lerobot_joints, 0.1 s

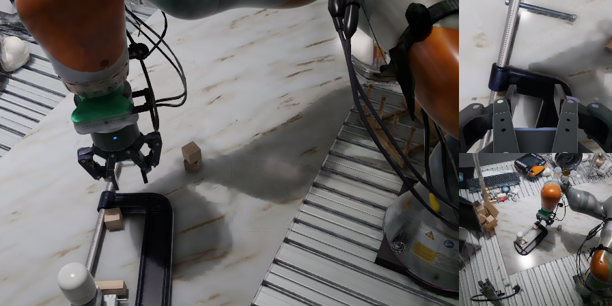R joints -30 86 95 -93 -86 95 113, 524 160 66, 0 0 -100, -74 -67 0, 48. Camera 82 549 750, 34 -57 -75, -89 -46 -5
{"j1.pos": -29.5, "j2.pos": 86.0, "j3.pos": 94.8, "j4.pos": -92.7, "j5.pos": -85.7, "j6.pos": 94.8, "j7.pos": 112.5, "grip.pos": 54}

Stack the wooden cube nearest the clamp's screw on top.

{"j1.pos": -22.4, "j2.pos": 86.7, "j3.pos": 93.6, "j4.pos": -87.9, "j5.pos": -86.7, "j6.pos": 93.9, "j7.pos": 120.3, "grip.pos": 54}
